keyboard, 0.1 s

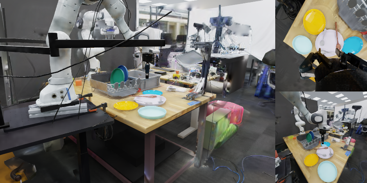R 69 276 1322, -2 100 -5, 8 6 100, 67. Camera 476, 0 28 96, 100 0 0

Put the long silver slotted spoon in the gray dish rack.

> d3 f6 w3 e1 x5
